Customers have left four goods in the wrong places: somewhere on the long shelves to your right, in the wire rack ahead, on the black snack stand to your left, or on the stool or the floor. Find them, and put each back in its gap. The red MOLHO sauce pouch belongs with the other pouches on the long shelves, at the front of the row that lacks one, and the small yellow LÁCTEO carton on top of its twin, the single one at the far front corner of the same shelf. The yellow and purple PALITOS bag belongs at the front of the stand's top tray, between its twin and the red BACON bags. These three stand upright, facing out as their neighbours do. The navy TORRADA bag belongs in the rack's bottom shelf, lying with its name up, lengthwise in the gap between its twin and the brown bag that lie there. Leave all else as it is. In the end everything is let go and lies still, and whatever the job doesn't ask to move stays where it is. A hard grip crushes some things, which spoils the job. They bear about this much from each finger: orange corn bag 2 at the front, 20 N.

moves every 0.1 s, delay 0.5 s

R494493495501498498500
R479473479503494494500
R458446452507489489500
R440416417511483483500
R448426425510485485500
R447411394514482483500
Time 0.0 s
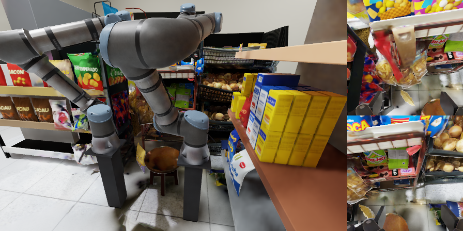C522 R519516504507587549599502483087 L434520519506588546598503481088

R464434417511486487500
R468423387516483486500
R480443411512487489500
R488435384516485488500
R494452409512489491500
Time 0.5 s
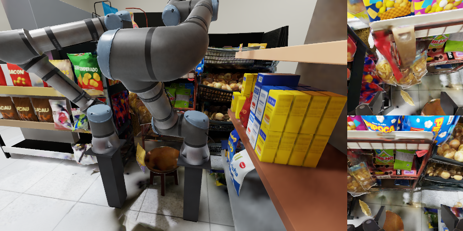C522 R507500489511583555599491494087 L434520519506588546598503481088

R506449391515487491500
R516453390516487493500
R521461403514489494500
R519472429511492497500
R514483456507495498500
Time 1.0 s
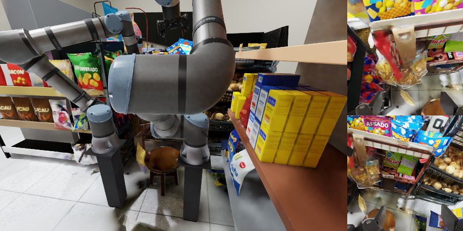C522 R498481463512574567598479506087 L434520519506588546598503481088

R508491476504497499500
R504495488
R502498494
R501499497
R501499498
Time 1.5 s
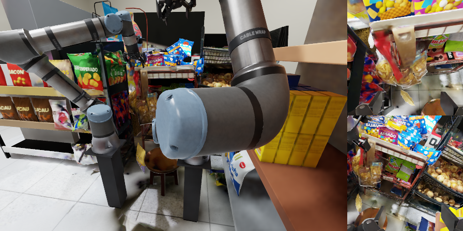C522 R501467431508561579594469515087 L434520519506588546598503481088

hold
hold
hold
hold
hold
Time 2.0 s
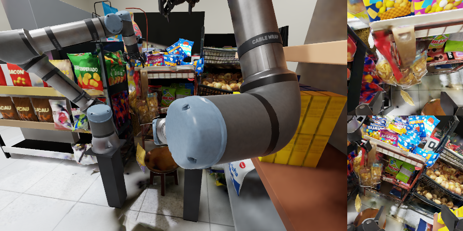C522 R502465427507559580593468516087 L434520519506588546598503481088

L502500500
L507500500500498498500
L515499501499497496500
L525499502498494493500
L536498502497492490500
L548498502496489487500
L559498501495487485500
L569498500493484483500
L579499498492482481500
L587500495490480479500
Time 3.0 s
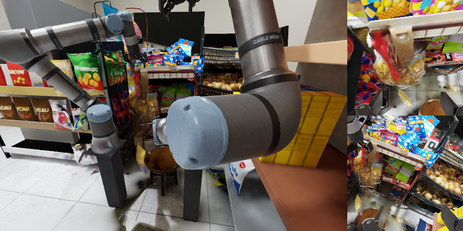C522 R503465427507559580593468516087 L437520519507589546599500484088

L595501492488479478500
L602503488486478477500
L608504483484476476500
L612506478483475476500
L616508473481474476500
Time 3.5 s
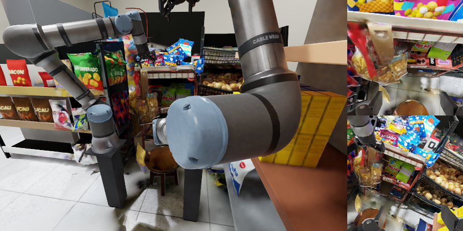C522 R503465427507559580593468516087 L455520519515589542599484499088

L618511468479474477500
L619513463477474478500
L619516457475474479500
L618518452474474480500
L615520447473474482500
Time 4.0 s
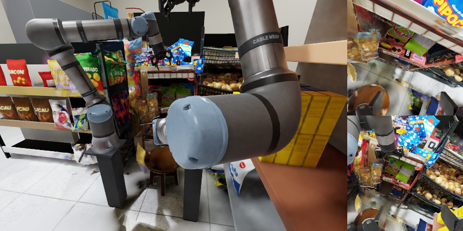C522 R503465427507559580593468516087 L485521516527590535589463525088

L612522443472475483500
L607524440472476485500
L601525438472477487500
L595526436472478489500
L588526436472479491500
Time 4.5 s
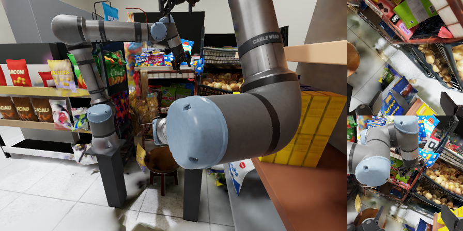C522 R503465427507559580593468516087 L521525505540589523568455557088

L581526436473480493500
L573526438475482494500
L565525442477484495500
L556523446479486496500
L548521452482488497500
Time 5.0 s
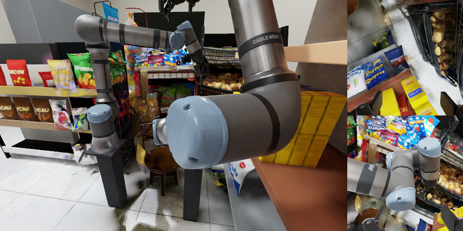C522 R503465427507559580593468516087 L552532487550586509544466583088

L539518459484490498500
L531514466487492499500
L522510475491495499500
L514506484494497500500
L508503491497498500500
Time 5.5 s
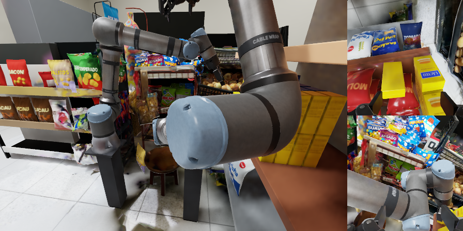C522 R503465427507559580593468516087 L574540470555584497526487596088

L505502495
L503501497
L502500498
hold
hold
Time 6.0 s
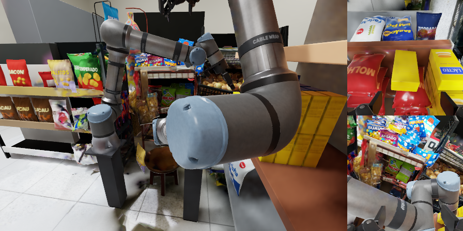C522 R503465427507559580593468516087 L582544460556582491518499598088

hold
hold
hold
L508512498500502501500
L527538492501507505500
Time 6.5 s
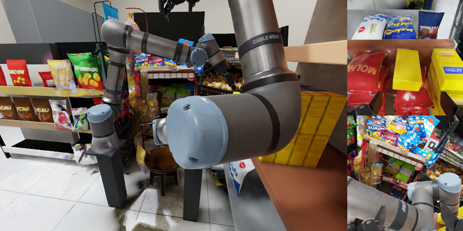C522 R503465427507559580593468516087 L583544459556582490517500599088

L545566486502512508500
L549573483502513509500
L539561486501511507500
L525541490501507505500
L513524494500504503500
L506512497
L502506498
L501503499
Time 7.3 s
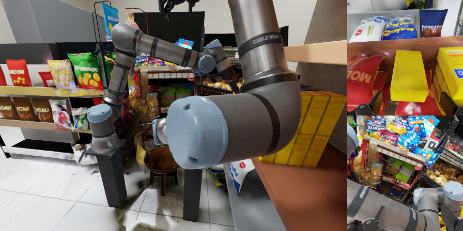C522 R503465427507559580593468516087 L592556457551585488524500597088

hold
hold
hold
hold
hold
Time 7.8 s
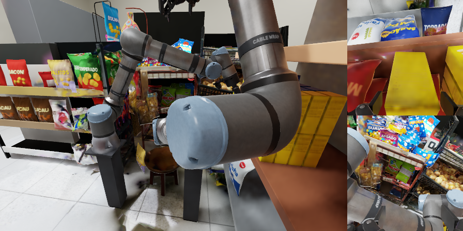C522 R503465427507559580593468516087 L596564455548587486529500596088

L500499501500500500460
L500499501500500500460
L500499501500500500460
hold
L500499500500500500460
L500500500500500500460
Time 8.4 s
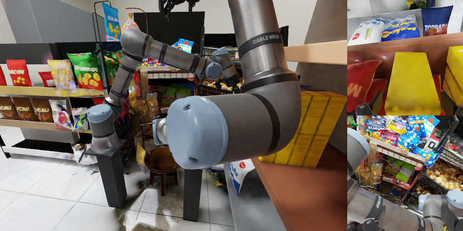C522 R503465427507559580593468516087 L597565455547587485529500596088

L499501500500500500460
L499501500500500500460
L480492504500500500460
L441478510
L422472513
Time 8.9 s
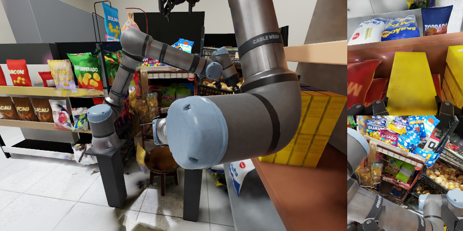C522 R503465427507559580593468516087 L597564455548587485529500596061

L431474511
L450482508
L471490504
L486494502
L495497500
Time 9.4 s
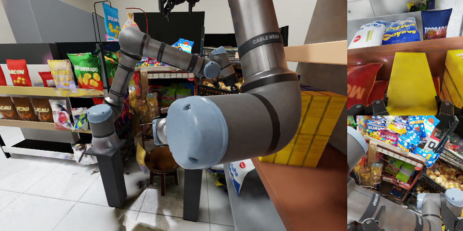C522 R503465427507559580593468516087 L592563456547587485529500596061

hold
L505500499
L506501499
L506501499
L505502499
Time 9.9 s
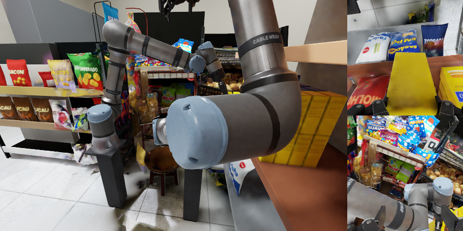C522 R503465427507559580593468516087 L576557458547587485529501596061

L504502499
L502502499
hold
hold
hold
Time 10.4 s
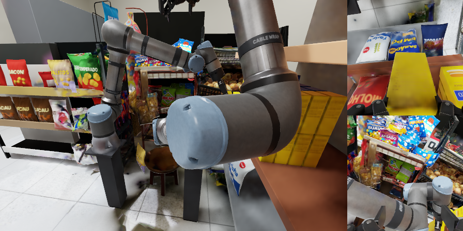C522 R503465427507559580593468516087 L576557458548587485529500596061

L498500501
L498500501
L496504502501499500490
L490517505501497500490
L480535510502495499490
L466557516502491499490
L451576521503488499490
L434589525503486499490
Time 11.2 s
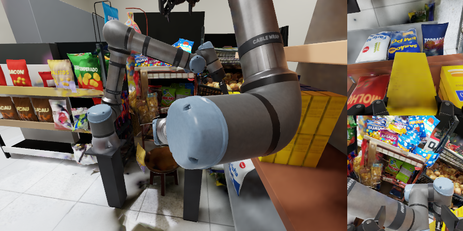C522 R503465427507559580593468516087 L577558458547587485529501596061

L419594528504484499490
L433572522503488499490
L425569522503487498490
L420562521503487498490
L416559521503487498490
